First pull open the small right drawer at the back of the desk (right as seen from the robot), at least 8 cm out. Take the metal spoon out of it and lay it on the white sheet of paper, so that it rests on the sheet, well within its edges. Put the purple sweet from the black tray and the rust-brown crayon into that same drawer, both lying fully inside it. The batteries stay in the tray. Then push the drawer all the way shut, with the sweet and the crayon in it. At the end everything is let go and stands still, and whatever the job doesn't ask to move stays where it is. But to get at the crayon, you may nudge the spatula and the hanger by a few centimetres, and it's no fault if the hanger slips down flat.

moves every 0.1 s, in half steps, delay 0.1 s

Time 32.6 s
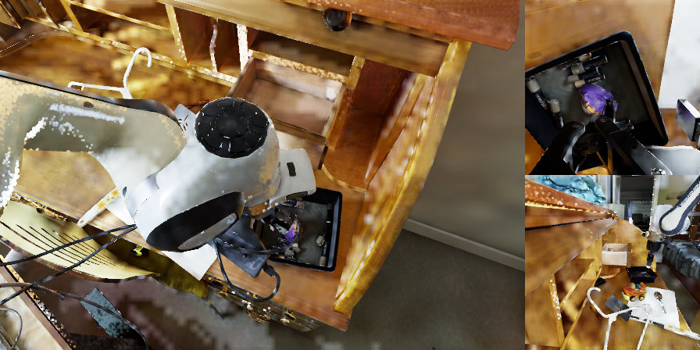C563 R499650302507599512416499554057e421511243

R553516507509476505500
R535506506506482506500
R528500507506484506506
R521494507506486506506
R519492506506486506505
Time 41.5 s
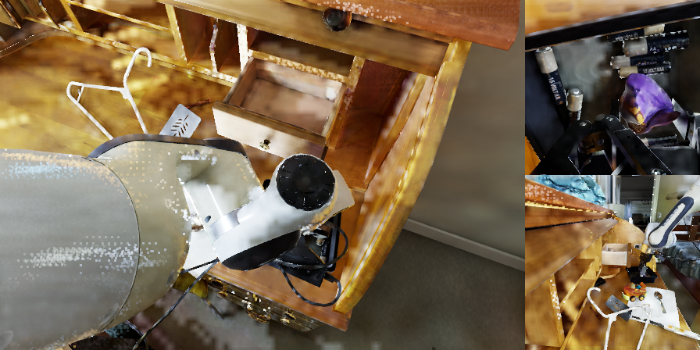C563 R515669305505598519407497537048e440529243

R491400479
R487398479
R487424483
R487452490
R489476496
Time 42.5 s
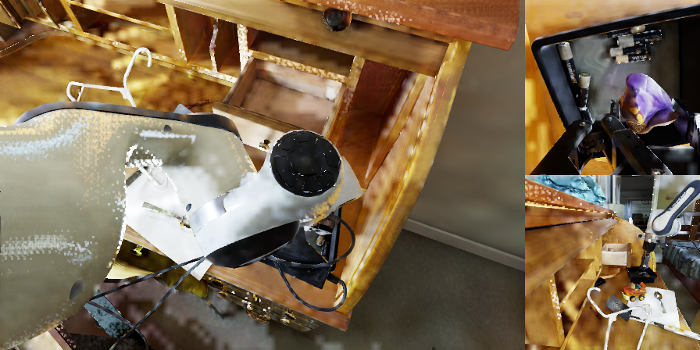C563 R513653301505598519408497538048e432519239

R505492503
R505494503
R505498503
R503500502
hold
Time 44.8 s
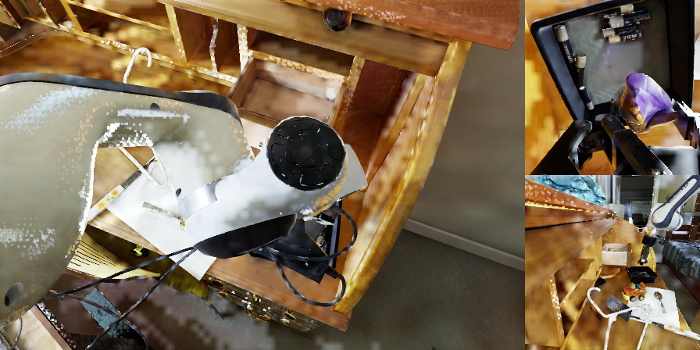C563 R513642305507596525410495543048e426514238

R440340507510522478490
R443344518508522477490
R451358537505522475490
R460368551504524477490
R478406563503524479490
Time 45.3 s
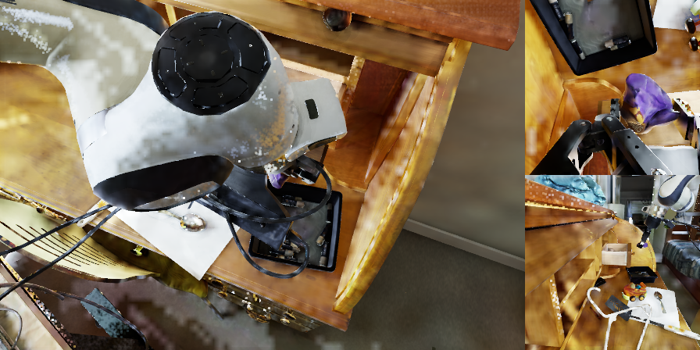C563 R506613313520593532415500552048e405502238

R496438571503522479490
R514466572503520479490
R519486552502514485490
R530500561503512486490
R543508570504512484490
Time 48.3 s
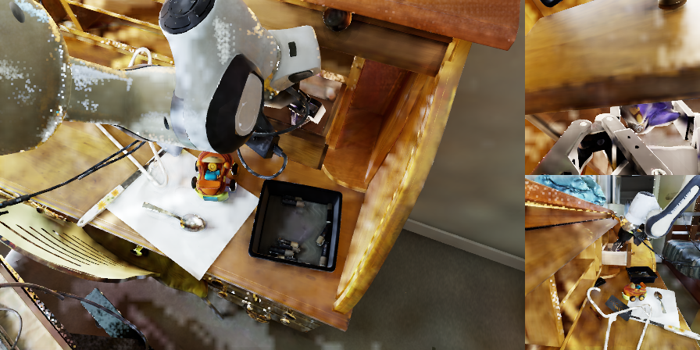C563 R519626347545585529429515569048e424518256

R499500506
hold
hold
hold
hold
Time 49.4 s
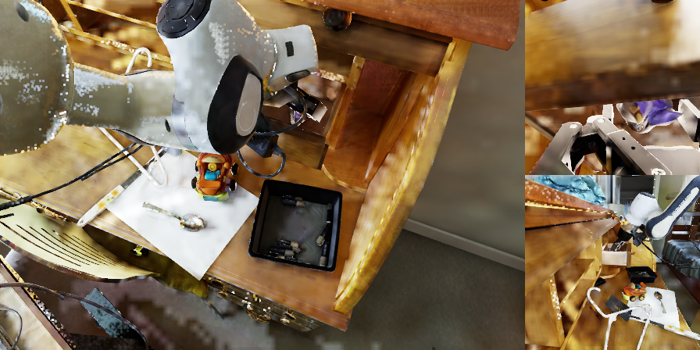C563 R519626349546583531428514568060e424518256

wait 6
R493478496
R490458494
R474432485498496503500
R458414476496494507500
R431404456491486516500
R409402441486480520500
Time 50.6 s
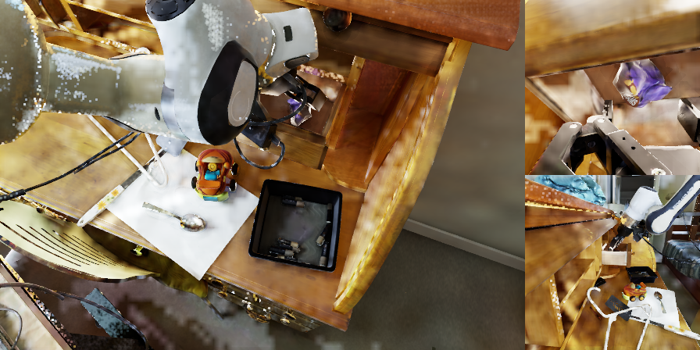C563 R518618350545583533427512568060e421515254

R389424448484480521500
R379448458484482516500
R373472472482484515500
R401492476487488511500
R407498481487490511500
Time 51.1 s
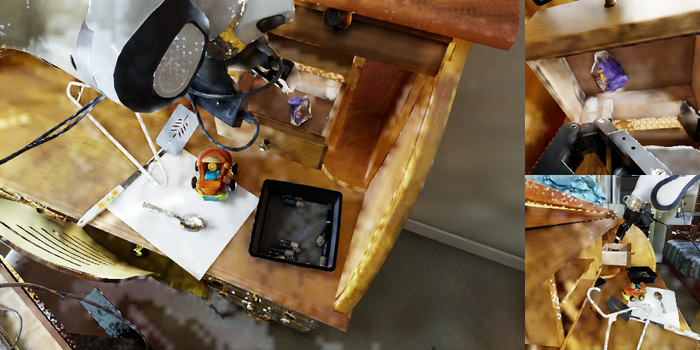C563 R502605347535588533421509561060e409505246

R408502484488492509500
R397504492487492511500
R415500491489492507500
R409500494489492507493
R405502497489492507493
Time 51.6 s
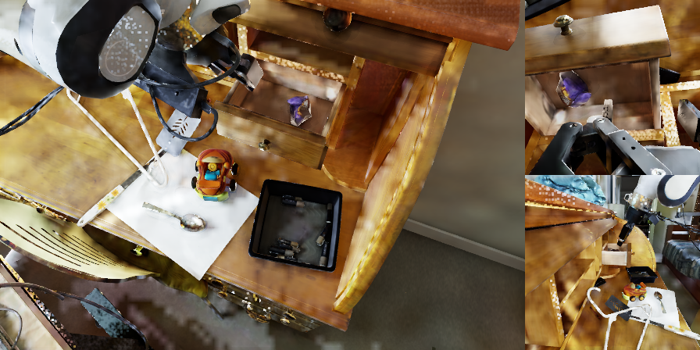C563 R488606348530590530418508557059e402502245

R393504499488492509495
R412502496491494508500
R417516501492492509500
R420532503494490510500
R415548511494486510500
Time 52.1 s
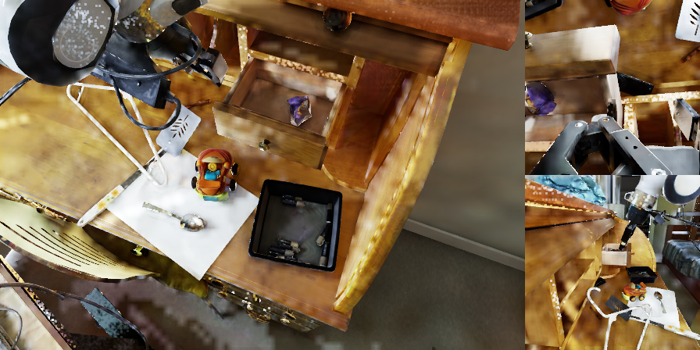C563 R474607351526592529415508553053e396501246

R433540508495488509500
R442548517501486510500
R448560526506484510500
R449576533507480511500
R456566528507482511500
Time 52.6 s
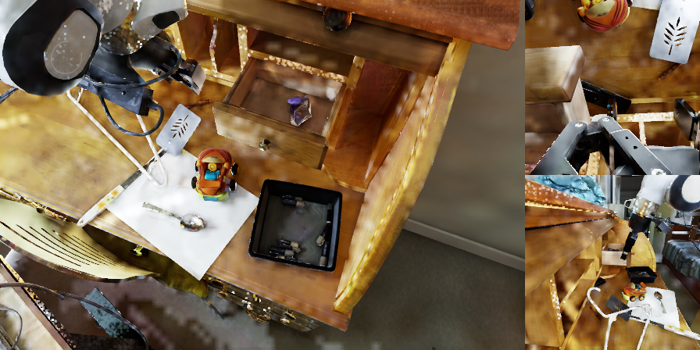C563 R463616354521593529412505547053e397501247

R460568534507480511500
R461570540510478510500
R462570543510478510500
R466578552510478506500
R472580558511480501500
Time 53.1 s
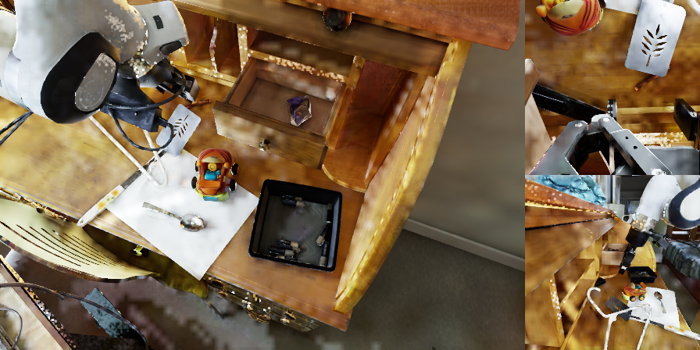C563 R457627358513593535408498540053e405505250

R482564552507482500500
R491562557508486498500
R501558563508488498500
R506562570509488496500
R506568577509488496500
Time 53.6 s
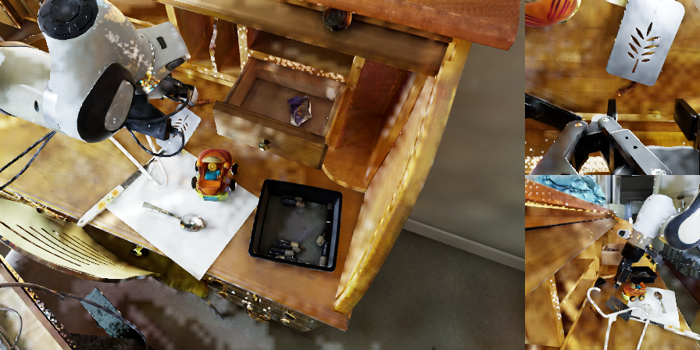C563 R453639366510591541405497530053e414512258

R508568578509490496500
R509566577509492496500
R510564575509494496500
R514558572509496496500
R513542558506498497500
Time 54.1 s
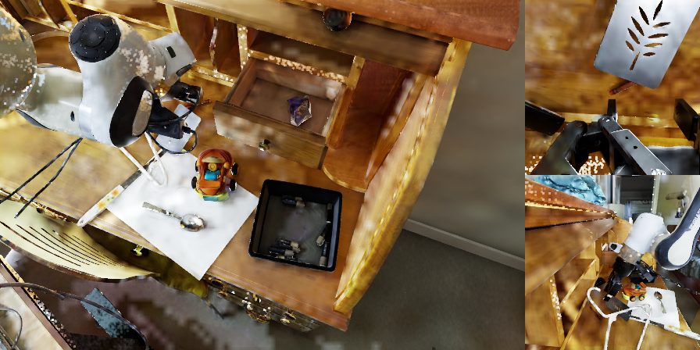C563 R453652377510588546403499524053e420523269

R513536554505498499500
R513530549
R513526546504500500500
R512520539
R510518535
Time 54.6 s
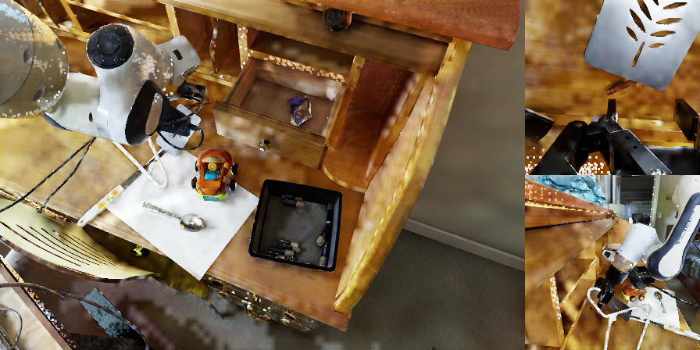C563 R454658384510587549403499523053e422530276

R509516533
R510514531504500500500
R510514531
R508514530
R508514530
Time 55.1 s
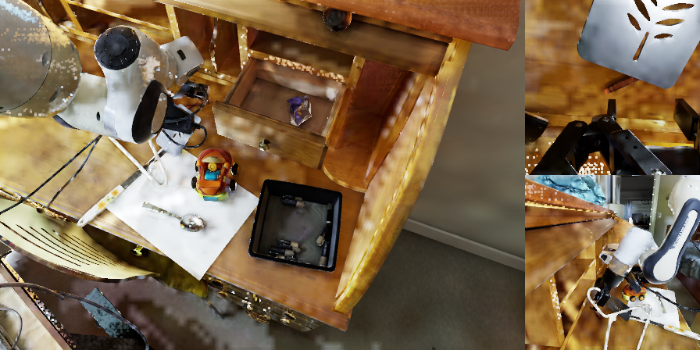C563 R454661388510586550403498523053e423534278

R507512527
R506508522
R507506516
R506502513
R507502511
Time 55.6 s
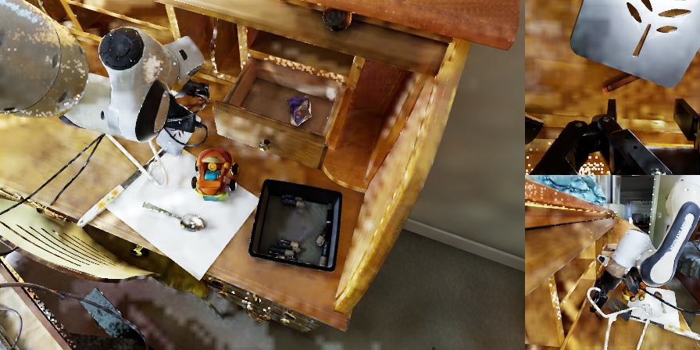C563 R454662390510586550403498523053e423536280

R507502511
R507502508
R503502506
hold
hold
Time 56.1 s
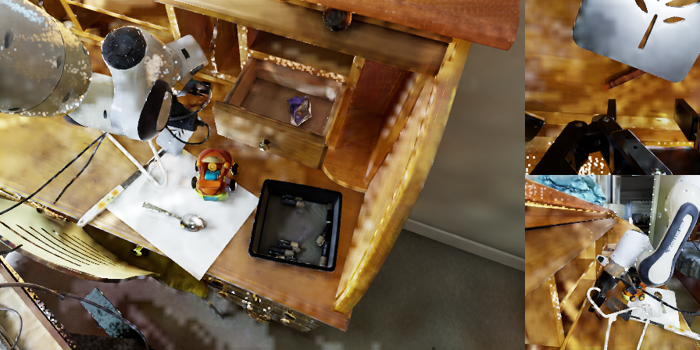C563 R455662392510585551403498523053e423537280

hold
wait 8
R494516494496500502500
R491528492
R491528492
R491532495498500503500
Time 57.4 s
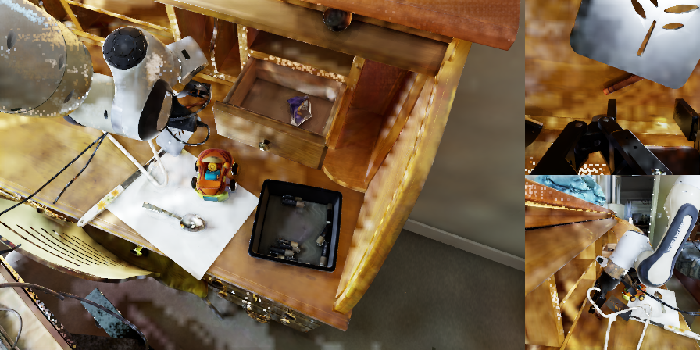C563 R455664391509586550403498523053e424537280

R493532496
R496524500
R499522502
R501520503
R501522505
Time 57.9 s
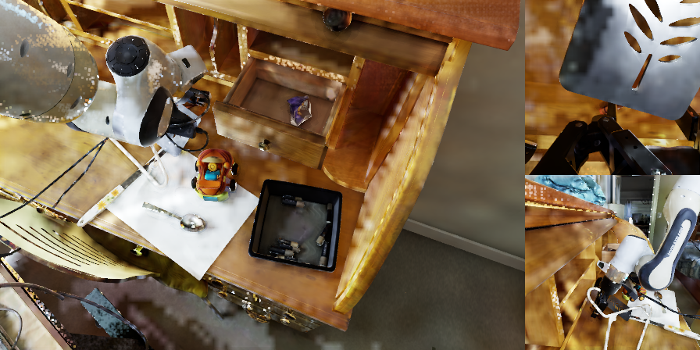C563 R453668389508587548403497523053e424539281

R501518505
R500518507
R500518507
R502514508
R500514507
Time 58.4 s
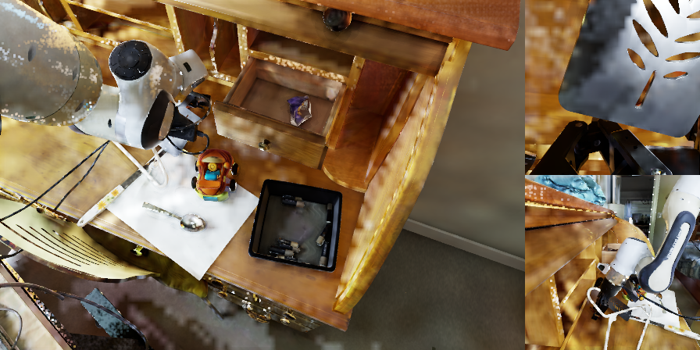C563 R453671389508588547403497523054e424541282

R500514507
R500514507
R500514507
R499514506
R499514506
R498514503
R498514503
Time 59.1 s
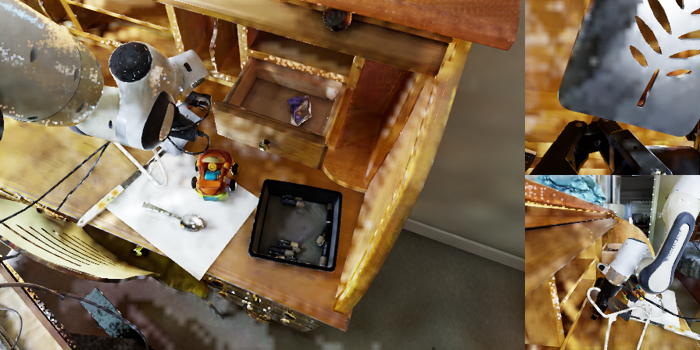C563 R454671390508587549403497523054e424541282

R497514501
R497514498
R497514498
R497514498
R497514498
R497514498499498502460
R497514498497498501460
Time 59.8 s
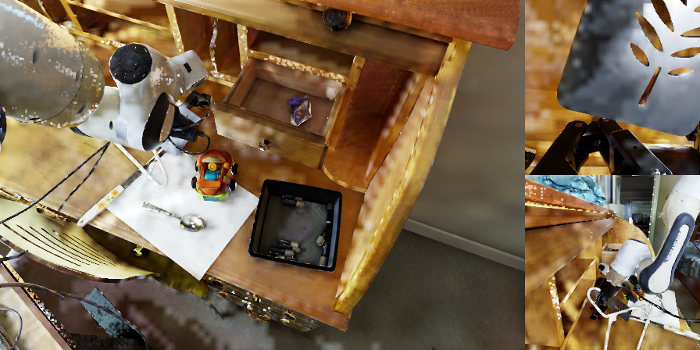C563 R454671390509587549403497523054e425542283

R495514497497498501460
R489516496496498502460
R482518495496498502466
R483520493496498502475
R482520492496498502484
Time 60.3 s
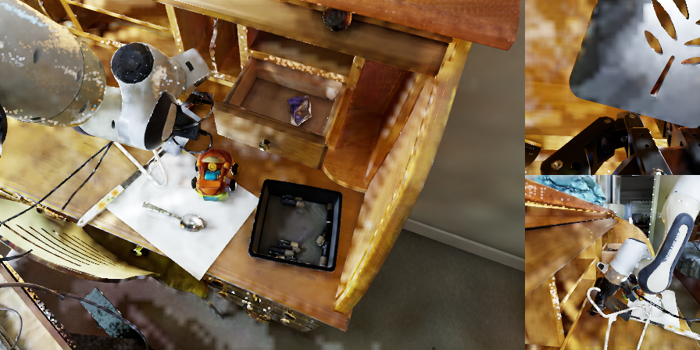C563 R456670391510586550403498523011e425542283

R482520492495498504493
R483520490495498504493
R483520490495498504493
R483520490
R483520490
R483520490
R483520490
R482504495
R483488497
R489476499502500501493
R495464497509502500493
R498466496507502500493
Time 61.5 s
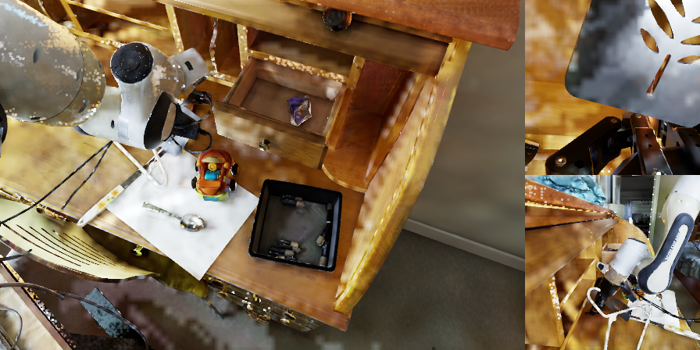C563 R455670391510586551403497523006e425542283

R499468495507502500493
R497474489
R498476487
R498476487
R498478487
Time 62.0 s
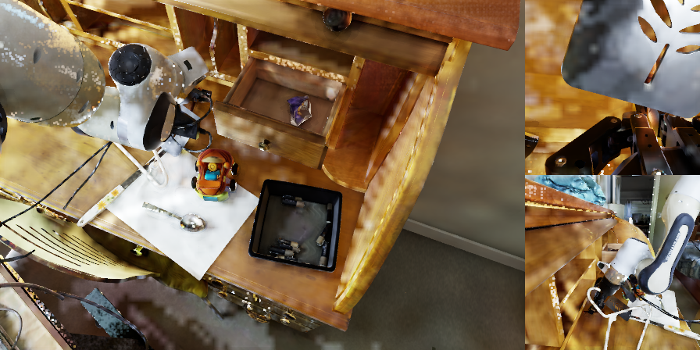C563 R455669392510584553403497523006e424542283

R498478487
R498480487
R496484491
R496490495
R494498499
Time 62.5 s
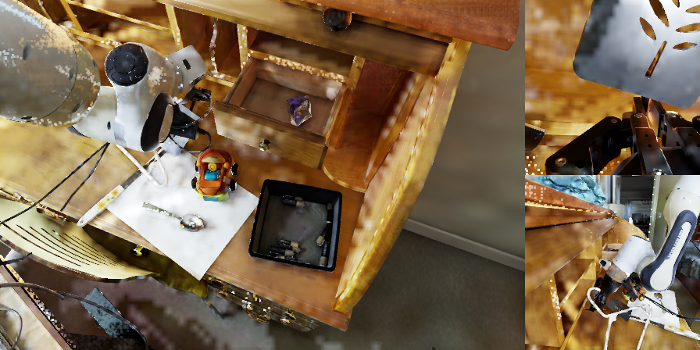C563 R456666391511584554403498523006e424539281

R496502502
R498506503
R501504503
R502504504
R502504504
R502504504
R502506504
R500506504
R500506504
R501504505
R501504505
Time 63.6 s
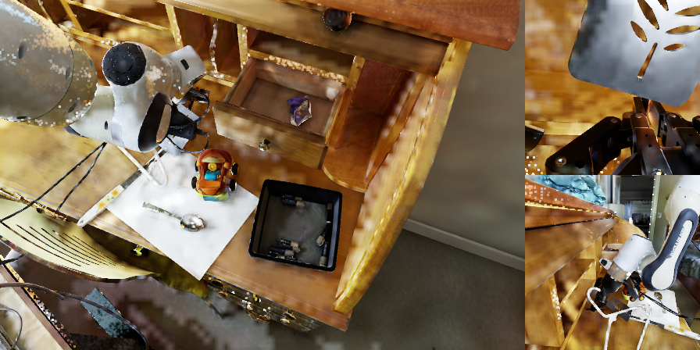C563 R455665390510584554403497524006e424539281

R504502505
R504500505
R502500504
hold
hold
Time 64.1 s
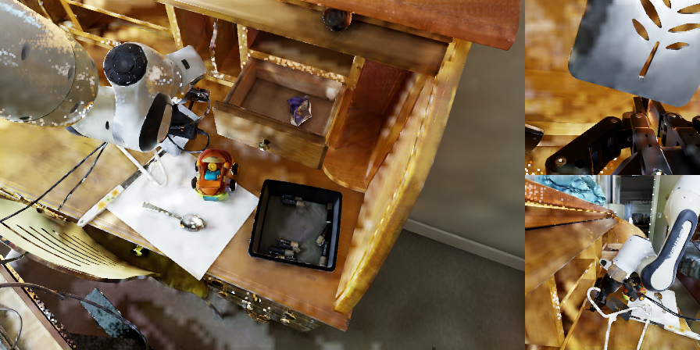C563 R455666391510584554403497524006e424539281

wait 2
R517498494499504497493
R537496487500508496493
R557494477501512494493
R565492470500516491493
R564488465501516489493
R559482462502516488493
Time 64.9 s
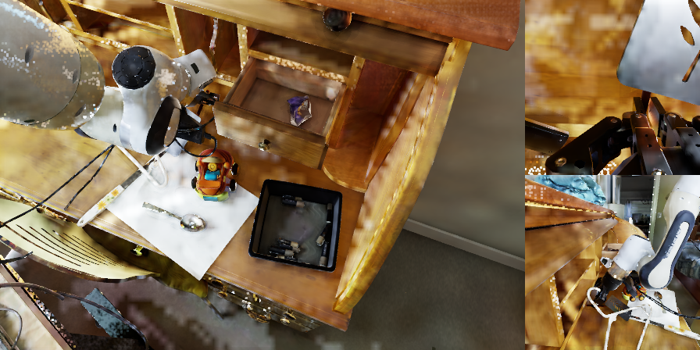C563 R463666388515584552404499529006e424539281

R545470457502514488493
R537456452501514487493
R509438452501506489493
R487422454500498493493
R468410443495494497493
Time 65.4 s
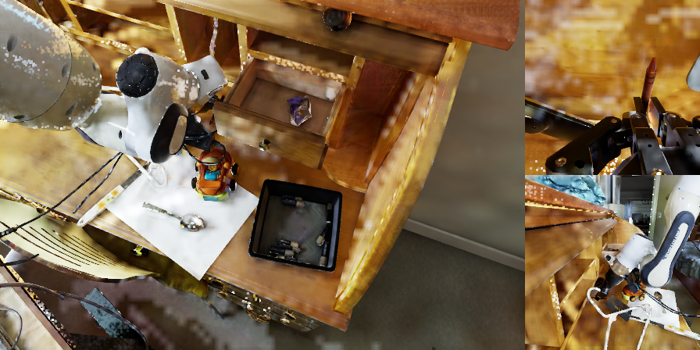C563 R471664383523583551406504535006e421536281

R460404429489492499493
R454396400480496502493
R450390377471498502493
R459412394476498502493
R458398396472502500493
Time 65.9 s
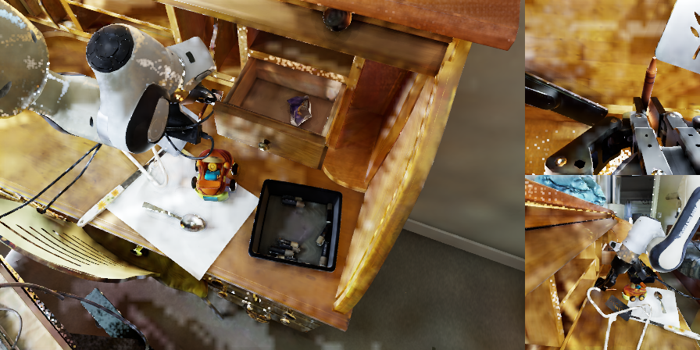C563 R467651376522585547406505534006e417524274

R457388397468504503493
R471370398471510502493
R484350399476514502493
R490386416486512501493
R504388420491512500493
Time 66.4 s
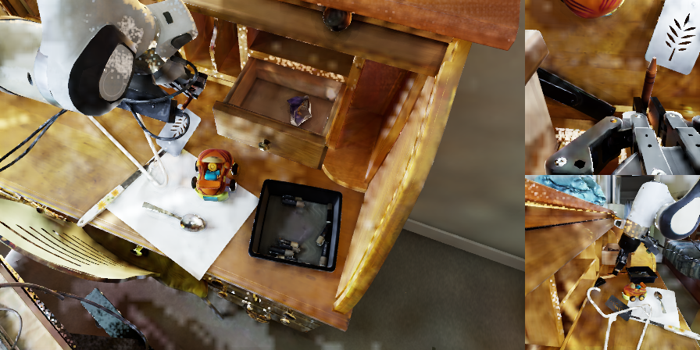C563 R464629362522593531408509537006e404508258

R514390423494512499493
R538384425497514498493
R557376429501516498493
R573406445510516499493
R586442462516514500493
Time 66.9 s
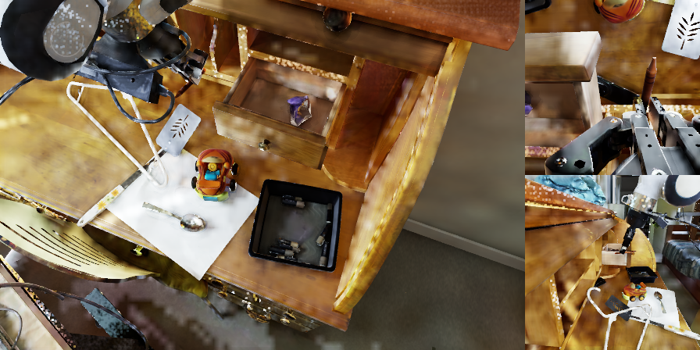C563 R470608352525593527412510547006e394501248

R595476476520514502493
R572496486513508501493
R578506501518508501493
R584510511521508500493
R598514514526510499493
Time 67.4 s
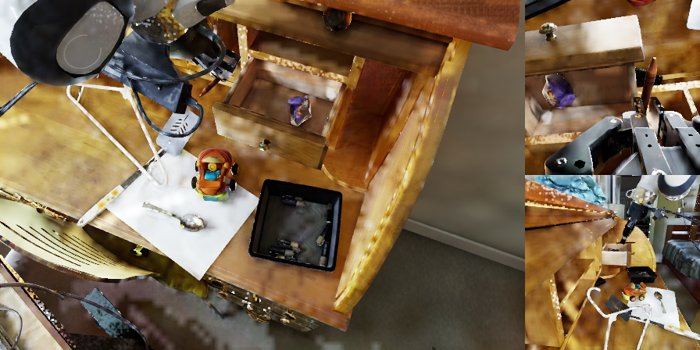C563 R483603348525591533417503555006e395501246

R585512509520506498493
R588520511516510496493
R590526517516512496493
R579522520515512495493
R577528519511512493493
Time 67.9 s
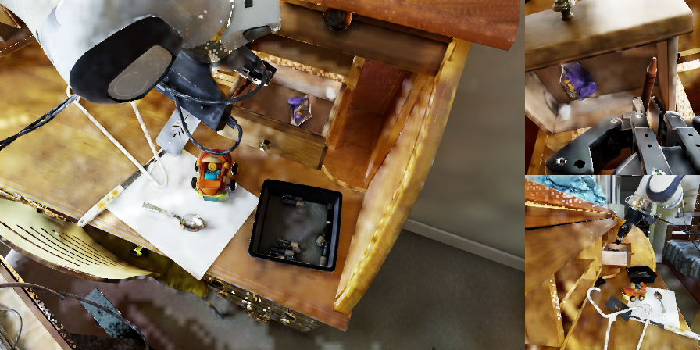C563 R495606350527587541420496560006e403504249

R574532519509514492493
R558540515506506494493
R543550513503498495493
R531556511502492497493
R526552508500488496493
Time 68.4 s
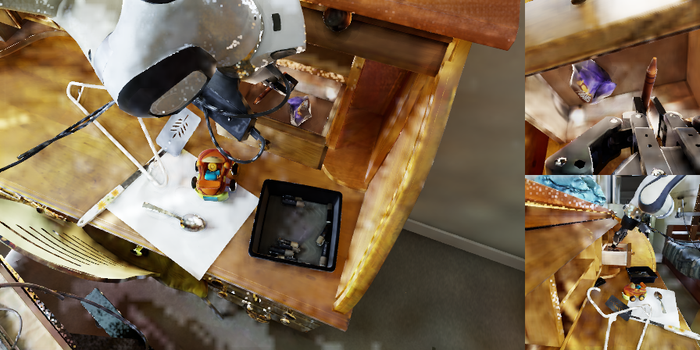C563 R505614353529586543423494564006e412509254

R522546506500488496493
R521530503503490495493
R519522504503492495493
R517518503503492495493
R517516503503492495493
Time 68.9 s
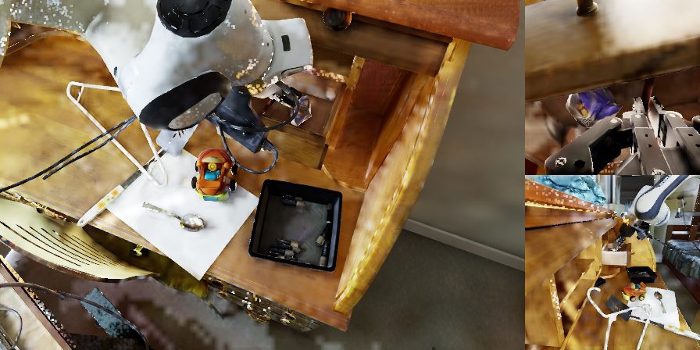C563 R506622353526586543420494560006e417513256

R515516502503492495493
R515516502501494494493
R516516500500494496493
R515514502500494496493
R515510502501496494493
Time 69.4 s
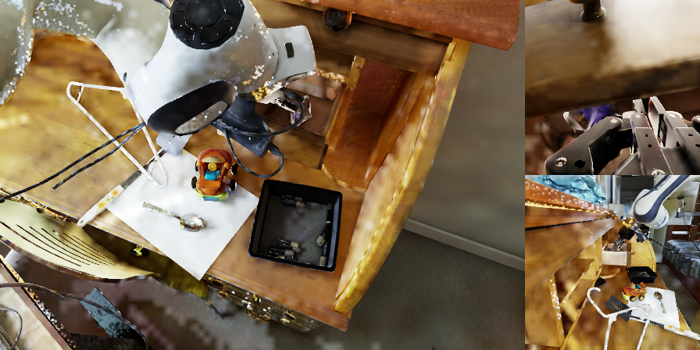C563 R507625354524586544418494557006e420515256

R514504499503496495493
R513500498503498495493
R513498498503498495493
R513498498501498494493
R511498497501498494493
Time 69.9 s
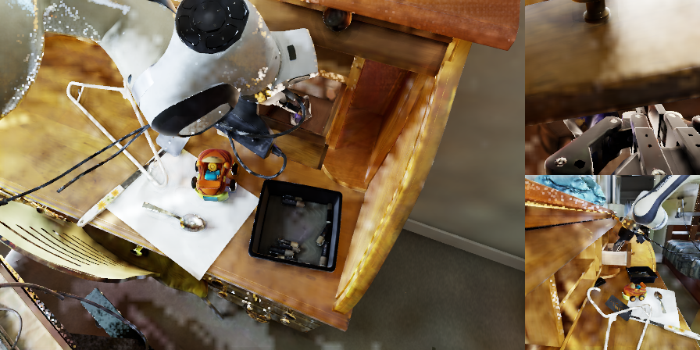C563 R507627354524586544417494556006e421516256

R510498499
R506500497
R504500498
hold
hold
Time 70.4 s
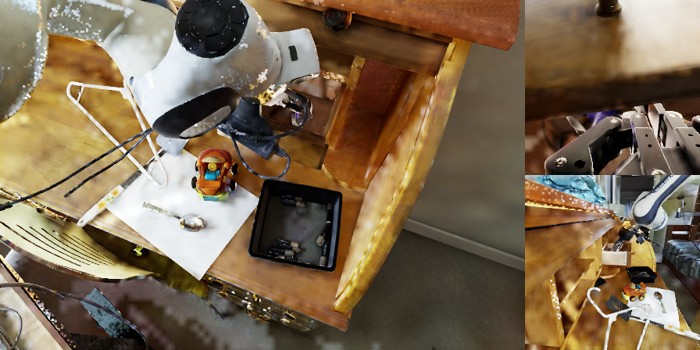C563 R509627354525586545417496555006e421516256

hold
hold
R498500499500500500514
R498500499500500500508
R498500499500500500508
hold
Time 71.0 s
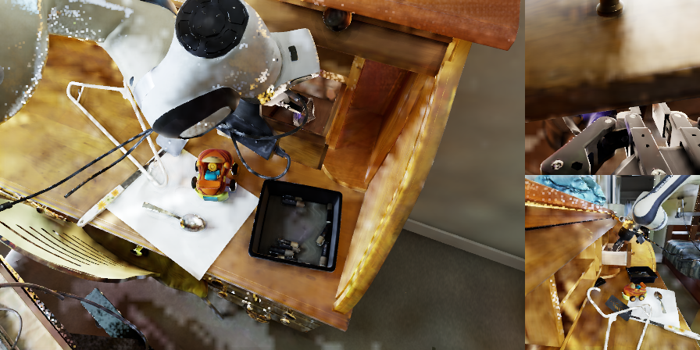C563 R509627354525586545417496555014e421516256

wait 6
R498478496
R497454494
R491430488500498500500
R486414480500496500500
R459406458498482499500
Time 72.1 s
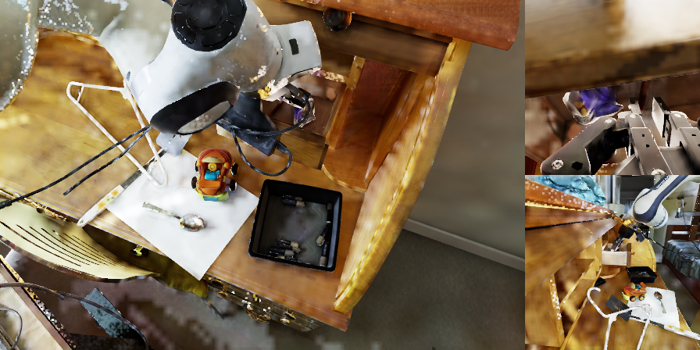C563 R510622355527584546417496555014e419514255

R436406438497470498500
R422422419495470497500
R417440407495474497500
R416456401496478495500
R429474423495484497500
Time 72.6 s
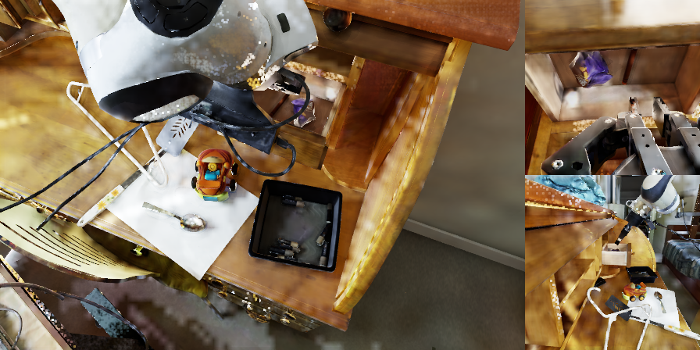C563 R504608348524583551410498544014e411506247

R433490420497494498500
R435500417498500499500
R432508408502504501500
R449504425
R460524438
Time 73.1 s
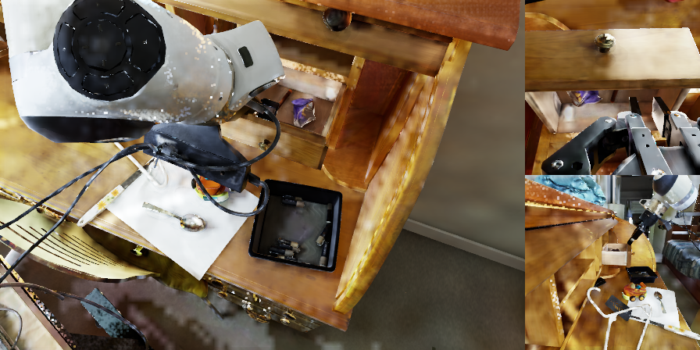C563 R493607334523581553409499541014e397500242

R468544452499502497500
R473554462
R488566484
R500572512
R518552549
